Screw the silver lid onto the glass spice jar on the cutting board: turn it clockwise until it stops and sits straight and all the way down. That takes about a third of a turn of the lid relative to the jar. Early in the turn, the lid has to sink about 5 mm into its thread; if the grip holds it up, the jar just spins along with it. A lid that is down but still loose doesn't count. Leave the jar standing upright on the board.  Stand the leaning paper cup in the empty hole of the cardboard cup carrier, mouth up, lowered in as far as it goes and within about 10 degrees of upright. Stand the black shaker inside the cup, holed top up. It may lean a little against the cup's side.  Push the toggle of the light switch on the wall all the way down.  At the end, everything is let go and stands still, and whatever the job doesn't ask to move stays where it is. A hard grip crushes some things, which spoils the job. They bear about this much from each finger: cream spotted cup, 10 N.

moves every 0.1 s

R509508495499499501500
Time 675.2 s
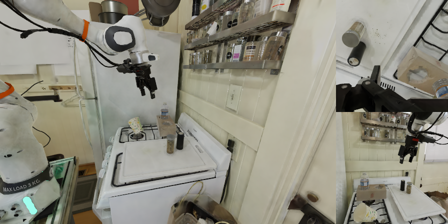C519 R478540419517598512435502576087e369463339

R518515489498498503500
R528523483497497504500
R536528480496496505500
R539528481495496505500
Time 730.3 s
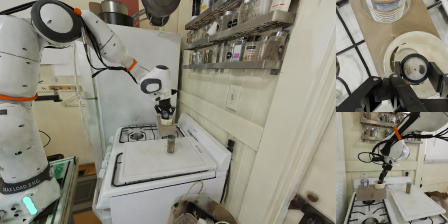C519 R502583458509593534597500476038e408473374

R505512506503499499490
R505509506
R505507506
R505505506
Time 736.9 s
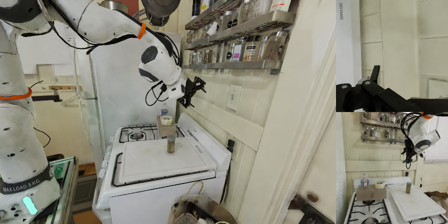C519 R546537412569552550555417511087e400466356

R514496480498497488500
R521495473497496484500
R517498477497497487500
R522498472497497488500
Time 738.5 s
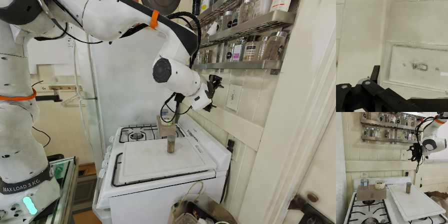C519 R563529396575531559526405517087e408468354

R506508489498502499500
R504508490498502499500
R502509491498502500500
R501509492498502500500
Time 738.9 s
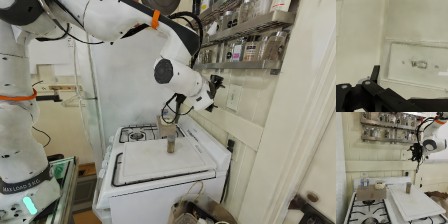C519 R564529396575530559525405518087e409469354

R501509492498503500500
R501509492498503500500
R501508492498503500500
R500507494
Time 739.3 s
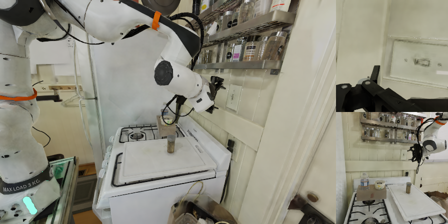C519 R565530394575531558525405518087e410469355

R499504496
R498502498
R498500500
R497500501
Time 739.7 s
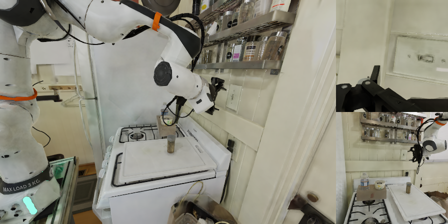C519 R565531393576531556525405519087e410469355

R497499502
R497499502
R497499502
R498499501
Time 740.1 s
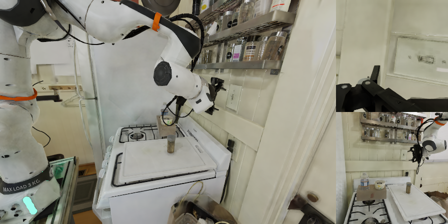C519 R565531394576532556525405519087e410469355

R498499500
R498498500
R498498499
R498499499
hold
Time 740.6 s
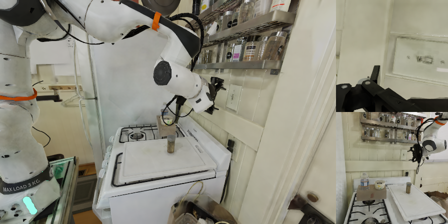C519 R565531394576531556525405519087e410469355

hold
hold
hold
hold
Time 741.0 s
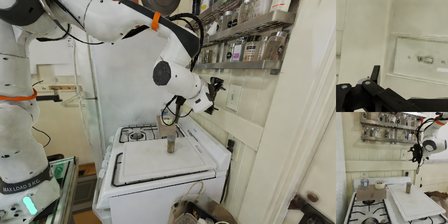C519 R564531394576532557525405519087e410469355

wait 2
R507501504
R513503507
R522505512
R530506515
R534508516
R530508513
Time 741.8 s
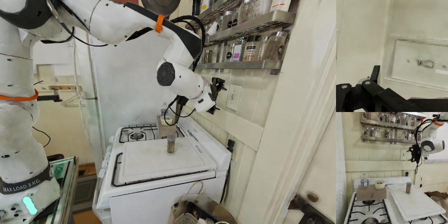C519 R568532396576532557524405520087e412470357

R529508511
R527507509
R526505508
R523504507
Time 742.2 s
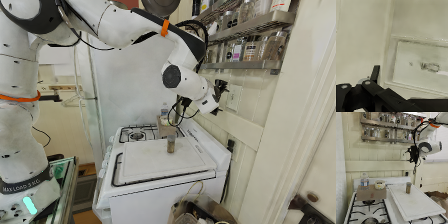C519 R571534398576532557525405520087e416473359

R522505506
R522505505
R521505505
R520506504
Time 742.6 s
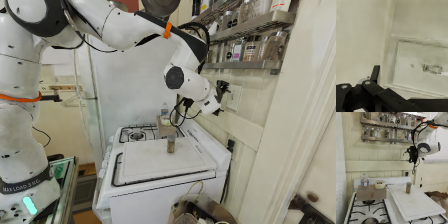C519 R574535399576532557525405520087e418474360

R520506504
R518505503
R517503502
R515502501
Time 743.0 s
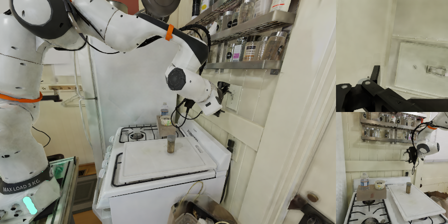C519 R575536400576532556525405521087e420475361

R514501501
R514501501
R513501500
R512502500
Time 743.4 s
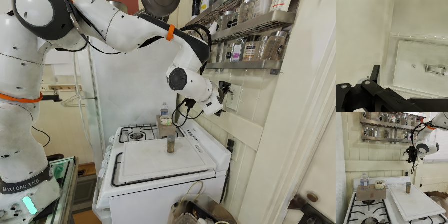C519 R577535400576532556525405519087e421476361

R509502501
R505501501
R502500501
hold
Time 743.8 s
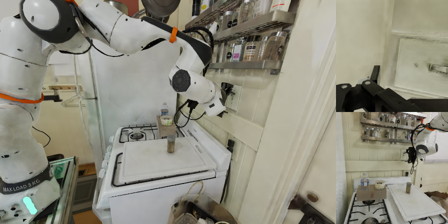C519 R579536400576532556526405519087e423477362

R498498500
R497498500
R497499500
R497499500
R497499500
R497499500
R497499500
R497499500
R497499500
R497499500
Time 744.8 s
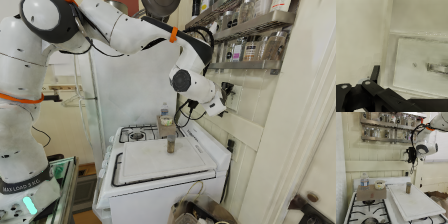C519 R579536400576531556525405518087e423477362

R497500500
R497501500
R497502500
R497503500
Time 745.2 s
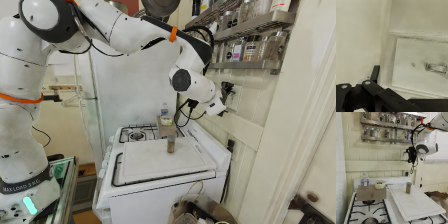C519 R579536400576531556525405518087e423477362

R498504500
R498506501
R498508501
R499510500
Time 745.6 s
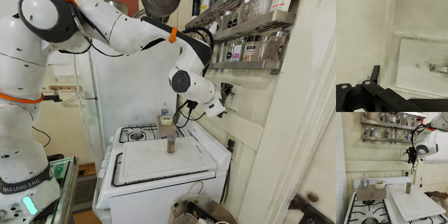C519 R578537400576532557526405518087e422477362

R498512500
R497515500
R496517500
R496519499
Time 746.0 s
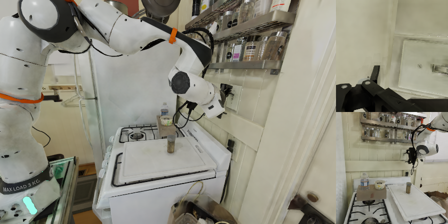C519 R578539400576532557526405518087e422477362

R496519499
R496518498
R497513499
R500507499
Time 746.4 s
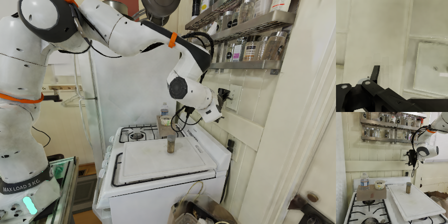C519 R576543400575533557527406519087e422477362

R502502500
R503500500
R503499500
R503499500
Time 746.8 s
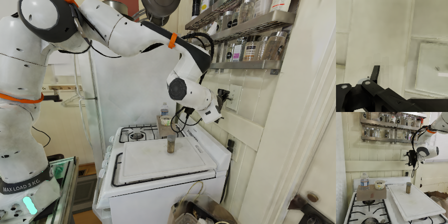C519 R576543399575533557527405519087e422477362

R503499500
R502500500
R502501500
R502501500
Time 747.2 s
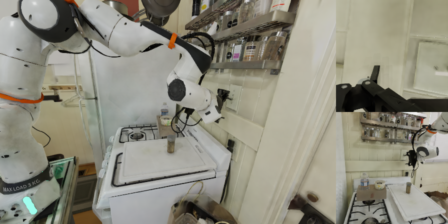C519 R576543399576531557525405519087e422477362

R492500497
R482500494
R473495488
R467490484
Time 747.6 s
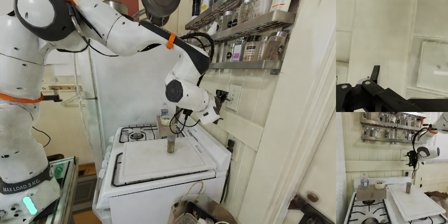C519 R573544398576532556525405519087e421476361

R466485483
R472486487
R474489489
R477492491
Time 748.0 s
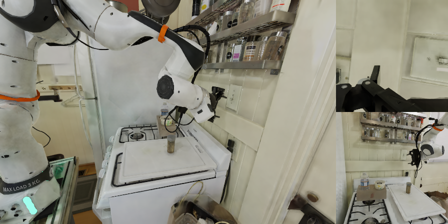C519 R567540394577531556525405518087e415472357

R479494491
R482495492
R483495493
R484495493
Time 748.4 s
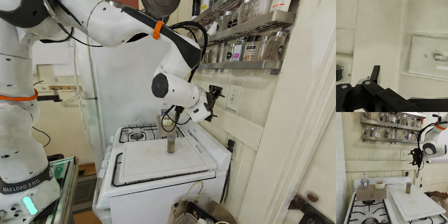C519 R564539392577531556525405518087e411470355

R485495494
R485496494
R487497495
R489498496
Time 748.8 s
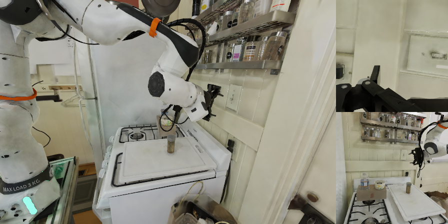C519 R562537390577530556525405517087e409469354

R491499497
R492500498
R493500499
R494500499
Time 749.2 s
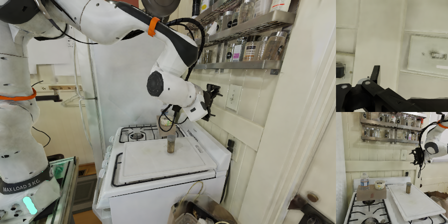C519 R561537390577531556525405518087e408468353

R495499499
R496499500
R497499500
hold
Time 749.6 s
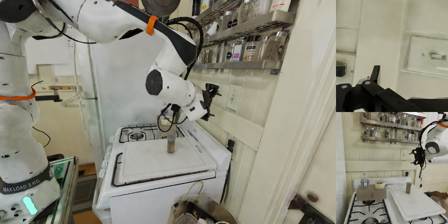C519 R559537390576531556525405520087e407468353

hold
hold
hold
hold
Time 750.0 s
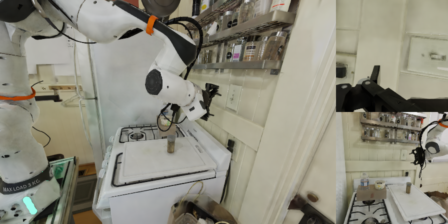C519 R559537390576531557525405519087e407468353

hold
hold
hold
hold
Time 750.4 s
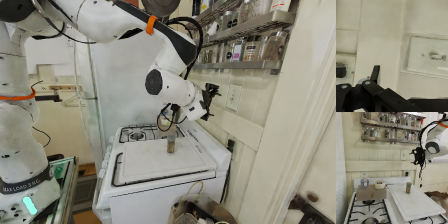C519 R559537390576531557525405519087e407468353

hold
hold
hold
hold
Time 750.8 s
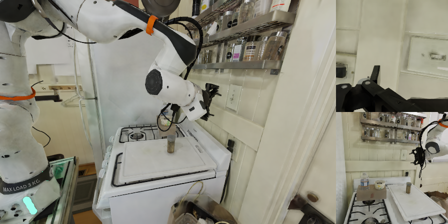C519 R559537390576531557525405519087e407468353

hold
hold
hold
